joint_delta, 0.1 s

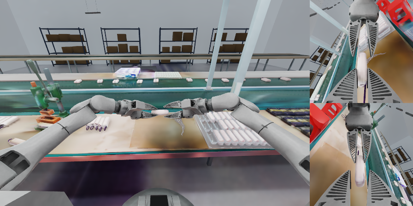R joints -57 -43 -25 -92 -5 12 51, 395 -50 183, 48 77 -43, 67 -1 74, 50. L joints 54 43 33 -94 5 -6 -45, 404 16 175, 50 -75 -43, -68 -4 -73, 27. Base. Camera -242 23 571, 89 -1 -46, -1 -100 0

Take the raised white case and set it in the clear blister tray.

R510511491512492503498502 L486492509519505476496494 B500500500
